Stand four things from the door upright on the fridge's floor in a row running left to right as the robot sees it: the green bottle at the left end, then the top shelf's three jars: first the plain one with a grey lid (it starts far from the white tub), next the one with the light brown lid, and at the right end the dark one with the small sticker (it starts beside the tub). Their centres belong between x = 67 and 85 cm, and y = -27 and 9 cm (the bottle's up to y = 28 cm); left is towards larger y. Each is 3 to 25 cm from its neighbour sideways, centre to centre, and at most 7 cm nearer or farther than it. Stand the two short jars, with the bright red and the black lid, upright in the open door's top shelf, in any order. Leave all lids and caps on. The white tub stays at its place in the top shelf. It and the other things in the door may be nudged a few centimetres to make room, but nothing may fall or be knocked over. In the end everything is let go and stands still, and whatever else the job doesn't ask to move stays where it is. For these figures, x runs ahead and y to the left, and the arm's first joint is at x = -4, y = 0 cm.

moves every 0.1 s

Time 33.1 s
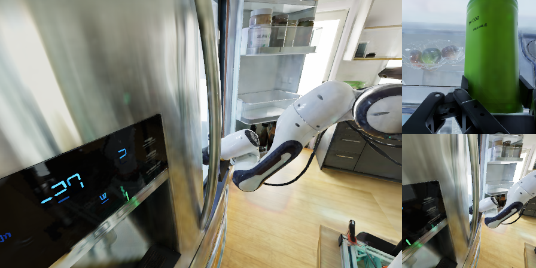C526 R477616404424556534461503408058e604531337

R465504500498493502490
R463503499497493503490
R462502497497492503490
R462502495498491502490
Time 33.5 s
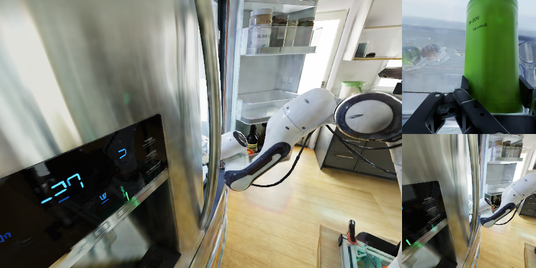C526 R466620401422557526471503404058e602538346

R462500494498491503490
R466499495498492503490
R470498496498492503490
R479496497499494503490
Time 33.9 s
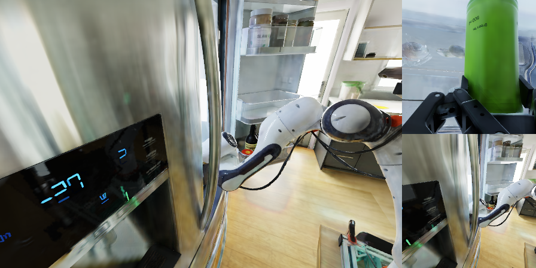C526 R456623399421558518479502402058e601546355

R483495497499495504490e503518517
R487494497499496504490
R488495495499496503490
R488494494498497502490
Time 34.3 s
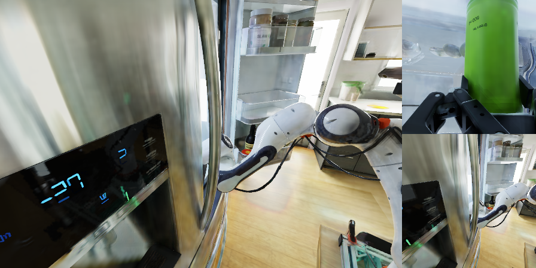C526 R453625398419557516483502402058e600552359

R491492495498498502490
R493493496498498502490
R496494497498499503490
R497497497498499502490
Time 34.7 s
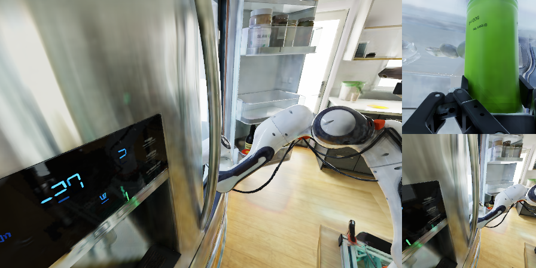C526 R451626398419557515484502401058e600554360

R498498496498499502490
R498498496498499502490
R498498496498499502490
R498498496498499502490
R498498496498499502490
R498498495498499502490
R498498496498499502490
R499498496498500502490
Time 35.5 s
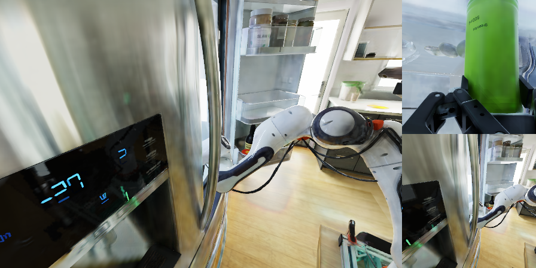C526 R450626398418556514485502401058e600554361

R500498496
R500498497
R501498497
R501498497
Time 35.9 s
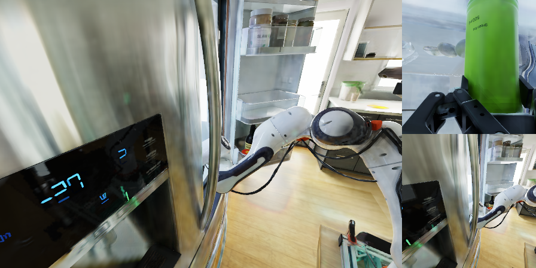C526 R450626398418555513484500401058e600555361

R501498497
R502498497
R502498498
R502498499
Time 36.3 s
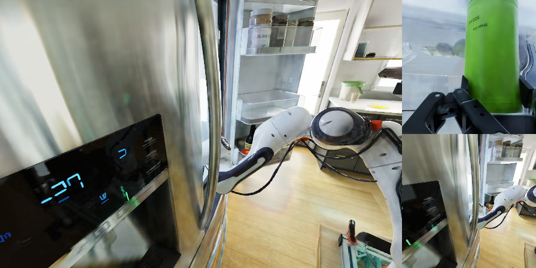C526 R450626397417555513485500401058e600555361

R502498500
R502498501
R502498501
R502500501
R502503501
R502503501
R501503502
R501503502
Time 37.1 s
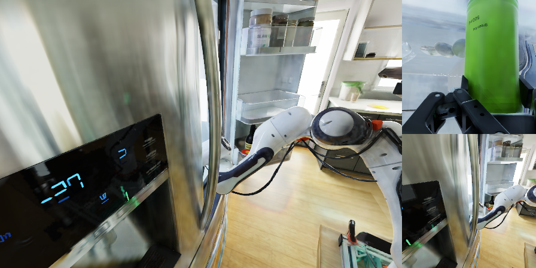C526 R450626397417555513485500401058e600555361

R501503502
R501503502
R501502502
R501502502
R501502502
R502503502
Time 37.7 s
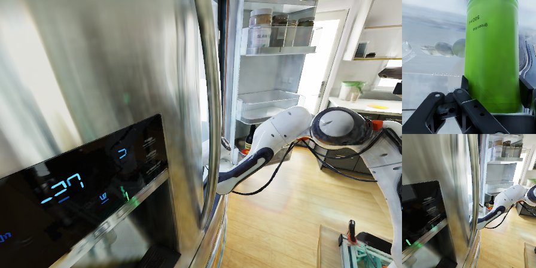C526 R450626397417555513485501401058e599554360

R502503502
R502503502
R502503502
R501502501
R501502501
R501502501
R501502501
R501502501499500499514
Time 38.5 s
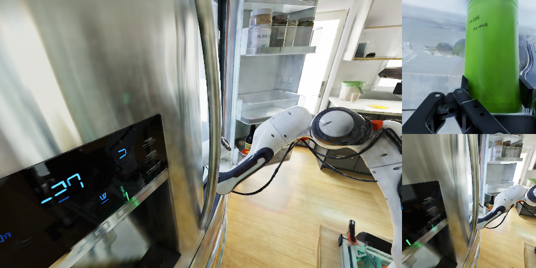C526 R450626397417555513484500401058e599554360

R501502501500500499513
R501502501500500499513
R501502501500500499510
hold
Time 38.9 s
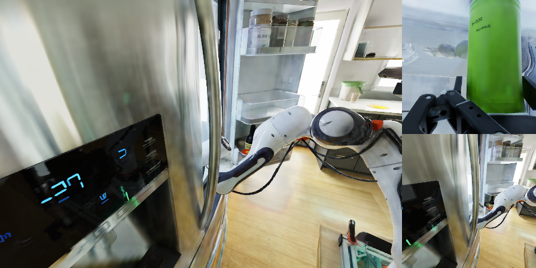C526 R451626398418555514484501401071e599554360

R499501498
R499500497
R498499497
R498499497
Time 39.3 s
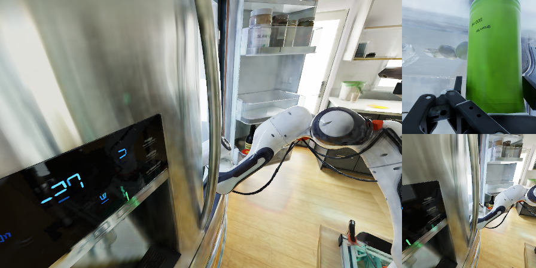C526 R451626398418556514484501401071e599554360

R499499498
R499500498
hold
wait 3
R511489498499503499500
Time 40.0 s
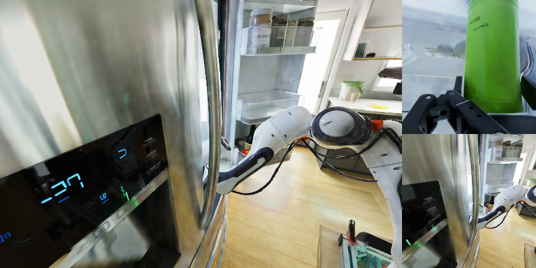C526 R450626397418556513484500401071e600553360

R521478495499506498500
R537466496499509499500
R550458497500512500500
R565454505502516503500
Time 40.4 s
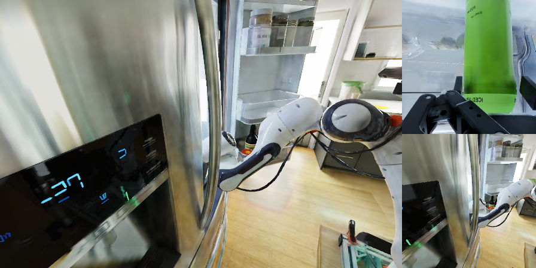C526 R456618397419555518477499403071e602544353

R575454511503519505500
R578451514503521506500
R558460508502516505500
R555458506502516505500
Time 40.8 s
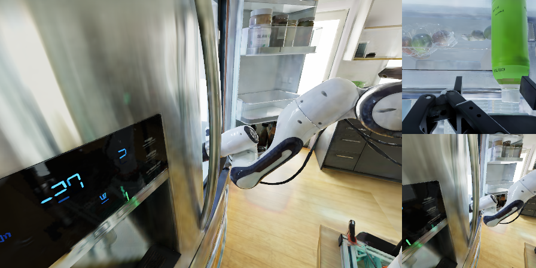C526 R475606402421551534461500408071e606528335

R555456506502517506500
R560452509503519506500
R564447509504519505513
R567442507505518503513
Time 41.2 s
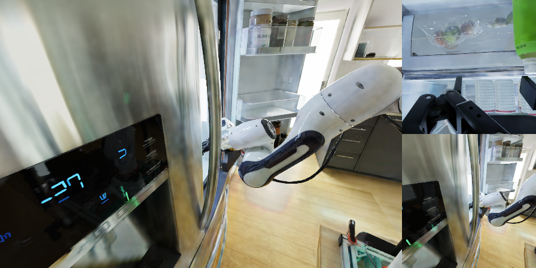C526 R490594406426547549444497417077e612520319

R567439505504517502513
R568440505504517501500
R567439504503517500500
R566439504503516499500
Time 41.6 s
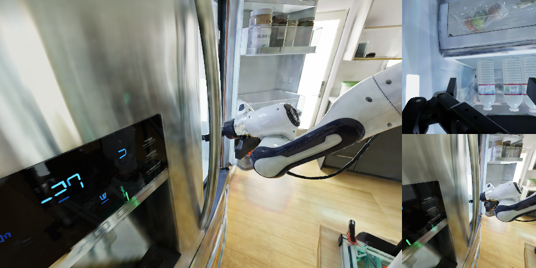C526 R508576409435544562430497428084e622516301

R564439504503515498500
R563438504502514499500
R561437503501514499500
R559436503501513500500
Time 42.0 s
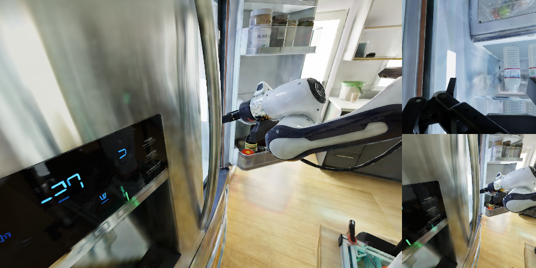C526 R525559411445545571421500439084e631516284

R558435503500513501500
R556433504500512501500
R554431505499511502500
R552429506499510502500
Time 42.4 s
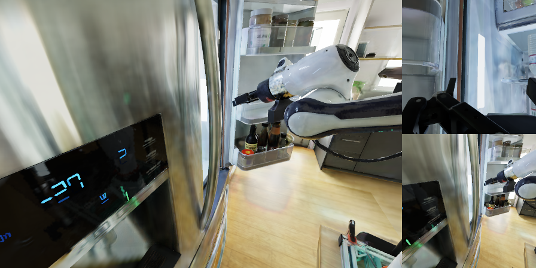C526 R542542412455546577414501449084e637519272

R551429507499509502500
R550429508499508501500
R550430510499506501500
R549430511500505500500
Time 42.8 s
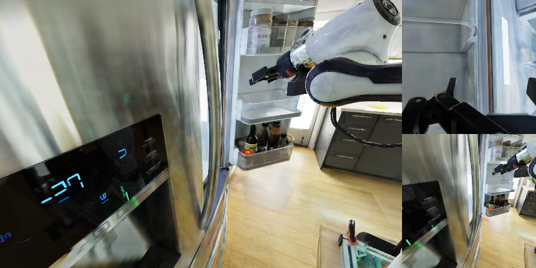C526 R558523413463547580409499459084e641522266

R549430513500504499500e500499502
R549431514500503499500e498497507
R549432515499502499500
R549432516499502499500
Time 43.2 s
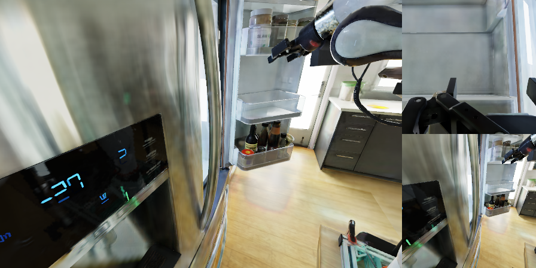C526 R574505415469548582406499465084e642522266

R548433520
R546434524499499499500
R545436531
R544437537
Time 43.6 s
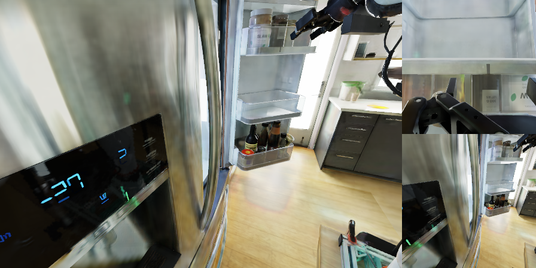C526 R591488418472549582405499469084e643521270

R543438542500496499500
R541440545500496499500
R540443550500494499500
R538445554501493500500
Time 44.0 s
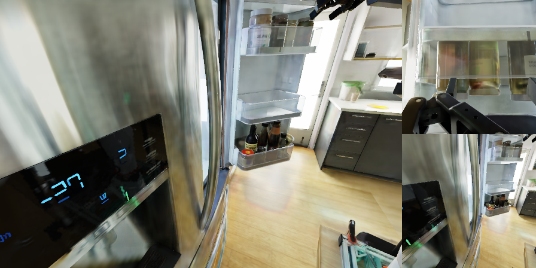C526 R608473426472551582405498469084e641517282

R526456554502493499500
R513466549503493498500
R500476542503494498500
R494481535503494498500
